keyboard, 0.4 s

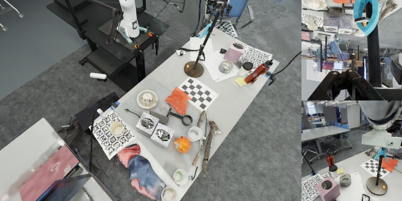R 380 570 820, -26 50 -83, 95 1 -30, 59. Camera 1028, 0 89 45, 100 0 0

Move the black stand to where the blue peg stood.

> r1 x59
